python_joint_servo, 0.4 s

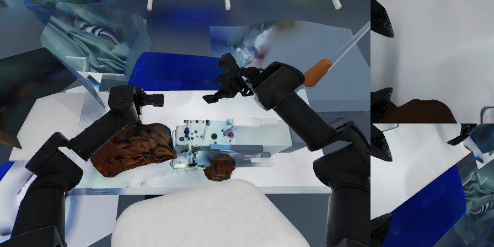R joints -60 -34 60 -82 -38 47 33, 599 -75 153, 33 57 -75, 86 -50 0, 91. L joints -49 33 -62 -76 -32 41 -77, 519 246 20, 6 4 -100, -100 -3 -6, 87. Camera 158 13 867, 36 1 -93, 3 -100 0
right.servo_j([-1.053, -0.601, 1.047, -1.435, -0.659, 0.828, 0.572])
right.gripper.move(0.091)
left.servo_j([-0.851, 0.576, -1.089, -1.335, -0.557, 0.718, -1.338])
left.gripper.move(0.087)

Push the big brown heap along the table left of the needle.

left.servo_j([-0.847, 0.579, -1.090, -1.339, -0.558, 0.719, -1.341])
left.gripper.move(0.088)
